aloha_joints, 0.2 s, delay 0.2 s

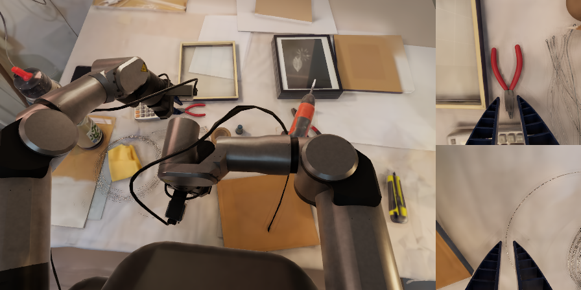R joints -93 -21 80 -89 94 -79 10, 294 68 22, -7 2 -100, 20 98 1, 17. L joints 85 179 66 -43 -34 -47 -8, 573 148 27, 23 -34 -91, -97 -13 -20, 26. Camera 135 -27 752, 40 4 -92, 9 -100 0
[1.492, 3.126, 1.148, -0.750, -0.585, -0.819, -0.137, 0.26, -1.621, -0.359, 1.389, -1.548, 1.643, -1.385, 0.176, 0.16]

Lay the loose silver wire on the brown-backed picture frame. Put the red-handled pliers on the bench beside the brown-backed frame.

[1.567, 3.132, 1.309, -0.717, -0.753, -0.846, -0.176, 0.25, -1.650, -0.358, 1.461, -1.535, 1.615, -1.318, 0.178, 0.16]
